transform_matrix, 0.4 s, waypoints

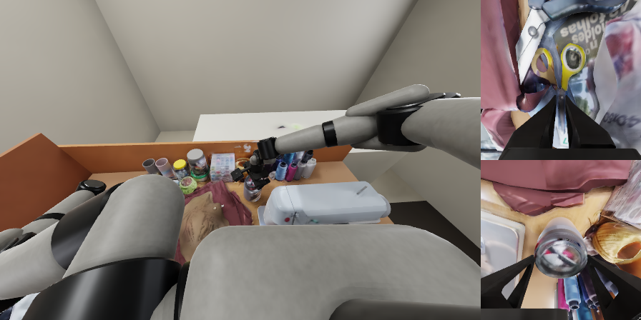R 433 -9 136, 1 0 -100, 92 40 1, 88. L 287 482 25, -18 -14 -97, -60 80 -1, 15. Base. Camera 63 62 653, 70 -1 -72, -1 -100 0
right matrix: -0.396 0.918 0.011 0.433 0.918 0.396 0.001 -0.009 -0.003 0.010 -1.000 0.136; gripper: 0.088
left matrix: -0.783 -0.595 -0.182 0.287 -0.578 0.803 -0.144 0.482 0.232 -0.008 -0.973 0.025; gripper: 0.015
base: 0.000 0.000 0.000

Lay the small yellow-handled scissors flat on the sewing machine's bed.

right gripper: 0.090
left matrix: -0.785 -0.589 -0.193 0.292 -0.570 0.808 -0.147 0.488 0.242 -0.005 -0.970 0.027; gripper: 0.000
